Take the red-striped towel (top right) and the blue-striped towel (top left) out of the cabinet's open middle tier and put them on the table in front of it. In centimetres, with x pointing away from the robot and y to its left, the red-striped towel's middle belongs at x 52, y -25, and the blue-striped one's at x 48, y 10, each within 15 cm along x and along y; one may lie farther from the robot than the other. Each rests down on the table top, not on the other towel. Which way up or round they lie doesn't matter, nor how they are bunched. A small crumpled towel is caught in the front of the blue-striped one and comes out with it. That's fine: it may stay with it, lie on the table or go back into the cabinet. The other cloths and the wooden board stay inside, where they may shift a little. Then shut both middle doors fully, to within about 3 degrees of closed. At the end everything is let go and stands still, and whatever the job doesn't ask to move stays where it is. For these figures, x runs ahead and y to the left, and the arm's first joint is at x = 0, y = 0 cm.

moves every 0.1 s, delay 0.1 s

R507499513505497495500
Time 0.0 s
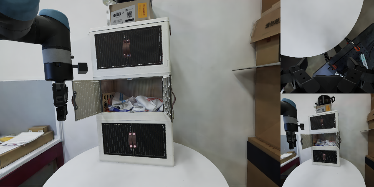C505 R440527355500600498543498410085

R515499525510494489500
R521499537515492484500
R526499545518490481500
R527499549520489479500
R528498551521489478500
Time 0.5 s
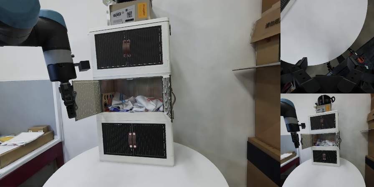C505 R445526363512599509548502412085

R528498551521488478500
R528499552521488478500
R528499552521488478500
R528499552521488478500
R527499552521488478500
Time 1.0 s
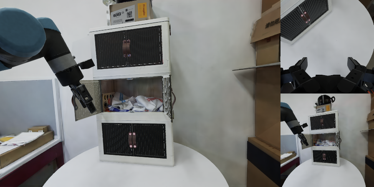C505 R454525379532589533559508420085

R527499551521488478500
R527499551521488478500
R527499551521488478500
R527499551521488478500
R527499552521488478500
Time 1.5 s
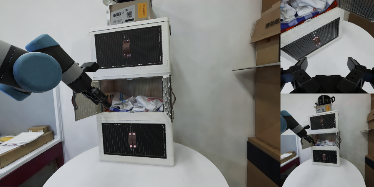C505 R464523396546568558572509431085

R527499554522489477500
R528499556522490477500
R528499560522491477500
R529499565522491477500
R528498571521493478500
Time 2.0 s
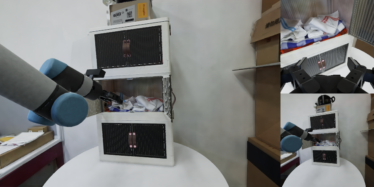C505 R473522412552543574580506440085

R527498577520495479500
R523498581517499483500
R520498584514503486500
R517499585512506490500
R516499587511508492500
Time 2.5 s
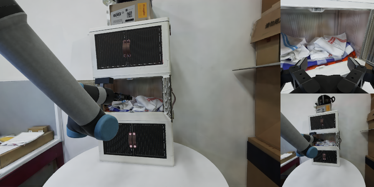C505 R481521434555517582583500444085

R511500566508506495500
R506501546505504497500
R502502526503502498500
R500502513
R499502506
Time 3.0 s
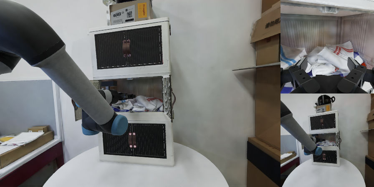C505 R485520453561507579579500439085

R499502503
R499502501
hold
hold
hold
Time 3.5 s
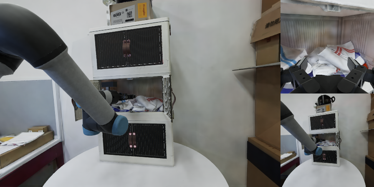C505 R485520454561506579579500439085

hold
R510502513
R520503527
R528504539
R534505546
R533506542
R529507537499501501500
R526507531498501502500
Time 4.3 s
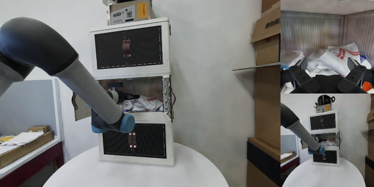C505 R492522464561506579579500439085

R523508527497501502500
R522508525496500503500
R521508524496500503500
R521508523496500503500
R521508523496500503500
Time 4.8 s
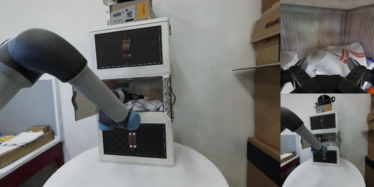C505 R498524473561510579579500439085

R517506517497501502460
R512504512498501502460
R508502507499501501460
R506501503500500501460
R504501501500500500460
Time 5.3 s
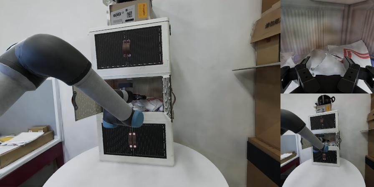C505 R502526477560514578579500439062

R503501500500500500460
R503502500500500500460
R502501500500500500460
R502500500500500500470
R501500500500500500476
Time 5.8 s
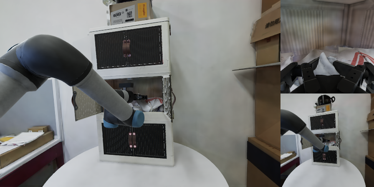C505 R503526478560514579579500439024

R500500500500500500476
R500500500500500500476
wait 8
R494492493503500498490
R489484486507500495490
R484475480509500494490
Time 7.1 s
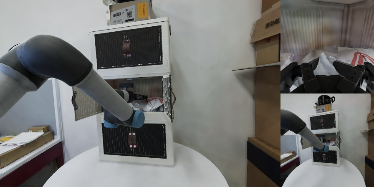C505 R503526477560513579579500439024

R481467476510499493490
R480460475508498494490
R480455475506497495482
R478453471504496497488
R477453468502495498500
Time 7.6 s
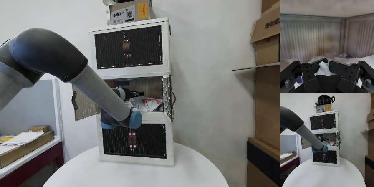C505 R497516470560503580580500440004

R474463458500493500500
R471472450497491501500
R470482442495491503496
R470489436494490503496
R470495426493490504496
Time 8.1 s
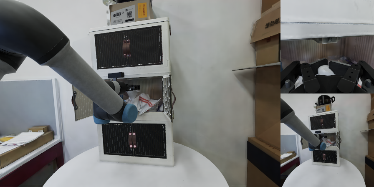C505 R490508457553506585585500447004

R469499418492490505496
R469503411491491505496
R469505406490491505496
R469506404489491505497
R469506403489491505497
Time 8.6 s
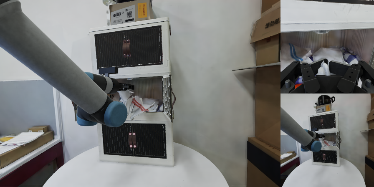C505 R482508435545515588589500455003

R475505426492493504497
R482503449495495503497
R488501471498497501497
R493499485
R496498493
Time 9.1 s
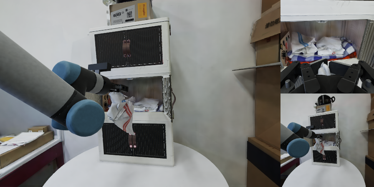C505 R475510415538524589592500461003

R498498496
R499498498
hold
hold
hold
